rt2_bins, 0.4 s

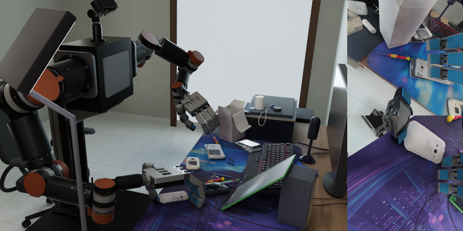R 457 -320 18, 4 -5 -100, -96 -26 -2, 96, tips -100 -45 146, -139 -167 143, -103 -174 142, -76 -192 139. L 417 217 91, 27 35 -90, 93 -34 14, 57, tips -101 59 139, -109 131 141, -82 147 140, -51 156 134. Camera 847 -1352 754, -32 88 -34, 94 34 0

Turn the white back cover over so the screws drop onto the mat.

0 128 128 138 128 128 128 97 128 128 128 128 128 128 133 136 128 133 136 128 128 128 128 128 128 128 153 128 128 128 128 128 128 128 128 128 128 128 128
